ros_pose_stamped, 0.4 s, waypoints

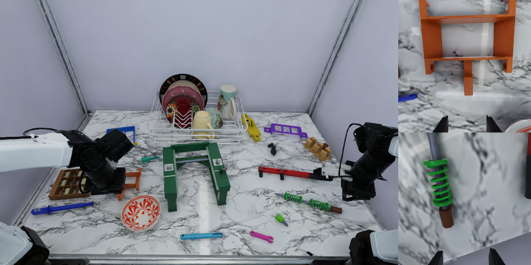R 206 -455 85, 10 -5 -99, 92 -38 11, 43. L 216 266 77, 25 3 -97, 7 -100 -1, 38. Camera -186 11 652, 77 -1 -64, 0 -100 2
right_pose: {position: {x: 0.2059, y: -0.4545, z: 0.0849}, orientation: {x: 0.830, y: 0.555, z: 0.028, w: 0.049}}
right_gripper: {position: 0.0429}
left_pose: {position: {x: 0.2159, y: 0.2660, z: 0.0769}, orientation: {x: -0.991, y: -0.032, z: -0.128, w: 0.010}}
left_gripper: {position: 0.0380}

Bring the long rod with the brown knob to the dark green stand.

right_pose: {position: {x: 0.1833, y: -0.4499, z: 0.0752}, orientation: {x: 0.813, y: 0.583, z: -0.001, w: -0.002}}
right_gripper: {position: 0.0431}
left_pose: {position: {x: 0.2159, y: 0.2660, z: 0.0769}, orientation: {x: -0.991, y: -0.034, z: -0.132, w: 0.006}}
left_gripper: {position: 0.0373}
